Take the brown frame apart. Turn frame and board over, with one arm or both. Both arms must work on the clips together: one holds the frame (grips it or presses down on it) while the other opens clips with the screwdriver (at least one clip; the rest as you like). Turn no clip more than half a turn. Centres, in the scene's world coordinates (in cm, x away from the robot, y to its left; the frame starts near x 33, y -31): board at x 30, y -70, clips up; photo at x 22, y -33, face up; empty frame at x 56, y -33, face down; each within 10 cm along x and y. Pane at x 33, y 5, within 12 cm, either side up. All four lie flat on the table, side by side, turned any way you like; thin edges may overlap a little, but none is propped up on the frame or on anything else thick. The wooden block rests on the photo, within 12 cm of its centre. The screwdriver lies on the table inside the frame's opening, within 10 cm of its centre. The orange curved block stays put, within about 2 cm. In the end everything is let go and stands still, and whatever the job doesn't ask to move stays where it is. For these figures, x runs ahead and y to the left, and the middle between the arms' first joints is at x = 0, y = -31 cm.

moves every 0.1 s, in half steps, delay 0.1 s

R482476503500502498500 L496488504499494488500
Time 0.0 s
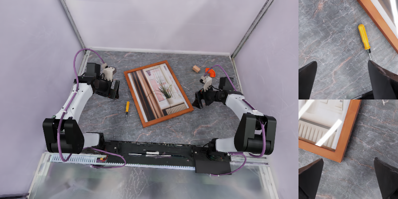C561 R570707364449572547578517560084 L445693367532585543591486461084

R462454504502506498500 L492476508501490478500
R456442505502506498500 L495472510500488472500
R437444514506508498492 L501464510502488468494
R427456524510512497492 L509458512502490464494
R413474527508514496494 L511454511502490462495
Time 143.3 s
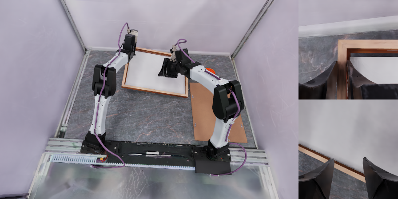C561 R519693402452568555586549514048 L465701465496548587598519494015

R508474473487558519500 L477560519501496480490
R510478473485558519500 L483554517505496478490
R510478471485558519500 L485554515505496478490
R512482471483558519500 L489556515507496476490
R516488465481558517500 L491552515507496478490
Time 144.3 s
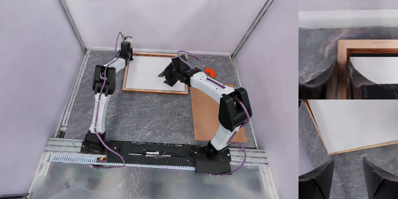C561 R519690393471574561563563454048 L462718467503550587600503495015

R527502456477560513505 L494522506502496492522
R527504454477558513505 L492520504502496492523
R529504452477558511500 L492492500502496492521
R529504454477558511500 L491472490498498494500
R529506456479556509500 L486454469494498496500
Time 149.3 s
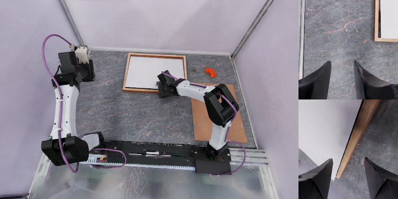C561 R514713387492584553516554417052 L422662379502563577600500498036

L509496477494508498500
L511498483494508498500
L509500485494508498500
L509500485496508500500
L509500485496508500500
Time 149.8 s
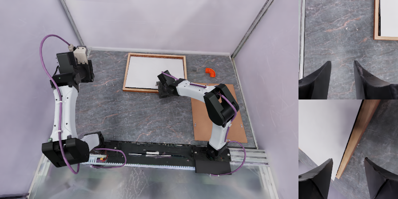C561 R514713387492584553516554417052 L422661377503564577600499497036

L507500488496506500500
L506498492
L504498496
hold
hold
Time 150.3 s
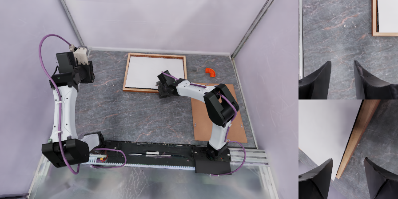C561 R514713387492584553516554417052 L423661376505565576600499494036

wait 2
R500502504
R500506508
R501506510
R503510516
R505516520
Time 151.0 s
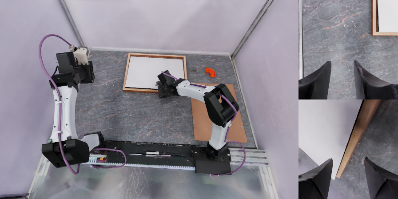C561 R514712387491584553516554417052 L423661376505565575600499494036

R507518520
R507522524
R507526524
R509522523
R512522525
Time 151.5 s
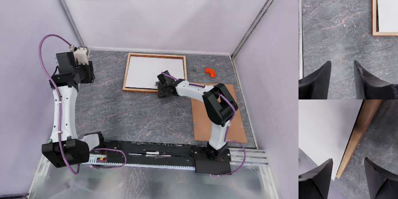C561 R513714388490584553516554417052 L423661376505565575600499494036

R510522525
R510518525
R509524521
R509526517
R509528517
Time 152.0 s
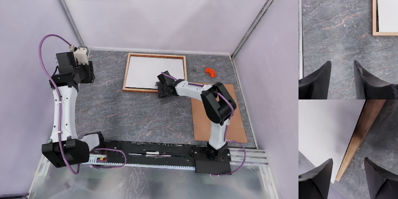C561 R513716389490584553516554417052 L423661376505565575600499494036

R511534515
R513532513
R515536509
R515538509
R515536509
